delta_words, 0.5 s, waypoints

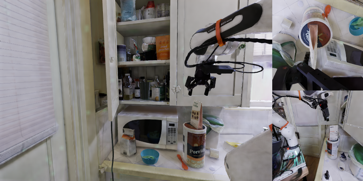R 332 110 718, -5 97 25, -99 -2 -12, 88. Camera 551, 0 11 99, 100 1 0

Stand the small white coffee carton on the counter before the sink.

R right 33 down 9 away 49 tipright 1
